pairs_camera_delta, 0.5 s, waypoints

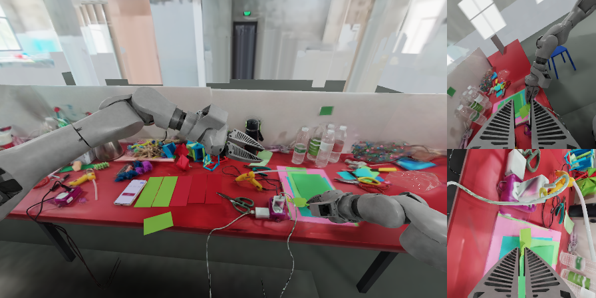R 347 223 719, -10 27 96, -11 -96 26, 9. L 104 15 545, 89 37 26, -20 84 -50, 31. Base. Camera 612, -1 -87 -50

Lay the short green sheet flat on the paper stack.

R: position x=+3 y=+18 z=+0 rotation rx=+0.0 ry=+0.3 rz=+0.2 grip=+39 | L: position x=+0 y=+0 z=+0 grip=+1
